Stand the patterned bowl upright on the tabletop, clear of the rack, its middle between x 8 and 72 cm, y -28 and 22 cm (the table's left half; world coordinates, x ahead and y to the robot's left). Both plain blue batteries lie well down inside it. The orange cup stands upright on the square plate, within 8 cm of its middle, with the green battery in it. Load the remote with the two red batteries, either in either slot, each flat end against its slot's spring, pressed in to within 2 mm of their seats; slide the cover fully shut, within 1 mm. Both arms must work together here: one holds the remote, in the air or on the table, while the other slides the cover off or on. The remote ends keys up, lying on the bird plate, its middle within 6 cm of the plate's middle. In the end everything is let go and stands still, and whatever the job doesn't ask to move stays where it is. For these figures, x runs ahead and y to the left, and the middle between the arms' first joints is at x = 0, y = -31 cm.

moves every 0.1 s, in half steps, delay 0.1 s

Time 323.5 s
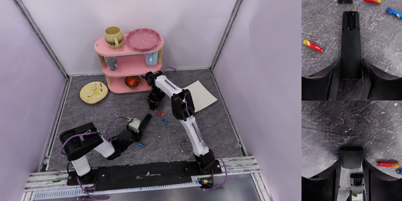C555 R505732398502600499584498446048 L485726355548531582587499450038

R485496487496498506500 L496506498
R489496485496498504500 L496506498
R491496487 L496506498
R493496487 L496506498
R493496487 L496506498
R495496488 L496506498
R495496488 L496506498
R495496490 L496506498
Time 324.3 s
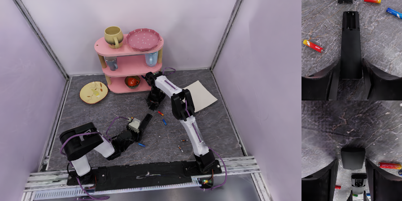C555 R505732397500600498584499446049 L485726355548531582587499450038

R497496492 L496506498
R496496496 L496506498
R500496498 L496506498
L496506498
L496506498
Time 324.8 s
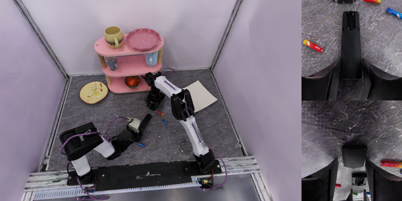C555 R503732396499600497585500447049 L485726355548531582587499450038

R504496502 L496506498
R504496502 L496506498
R504496502 L496506498
R504496502 L496506498
R504498500 L496506498
R504498502 L496506498
R502498502 L496506498
R502498502 L498506498
R502496502 L498506498
R502498502 L496506498
R502498504 L496506498
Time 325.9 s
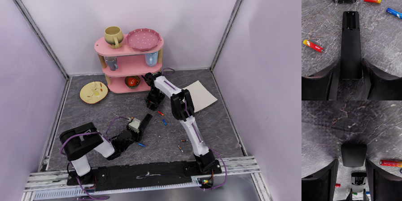C555 R503732396499600497585499447049 L485726355548531582587499450038

R502498504 L496506498
R502498504 L496506498
R500498504 L496506498
R502498502 L496506498
R502498504 L498506498
R502466504 L496506498
R500436502 L496506498
R504406498502494502500 L496506498
R511400489500488500500 L496506498
R535430458494458496494 L496506498
R551452436492428493494 L496506498
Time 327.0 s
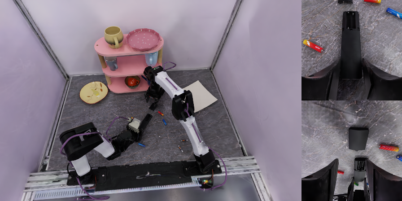C555 R503717397497600501587504451048 L485726355548531582587499450038

R559480430492404493491 L496506498
R554484442496392498494 L496506498
R536494471504386504491 L496506498
R525512486506382506494 L496506498
R514532501506380506491 L496506498
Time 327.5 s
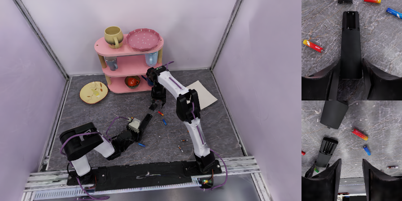C555 R514714385502600494600498505034 L485726355548531582587499450038

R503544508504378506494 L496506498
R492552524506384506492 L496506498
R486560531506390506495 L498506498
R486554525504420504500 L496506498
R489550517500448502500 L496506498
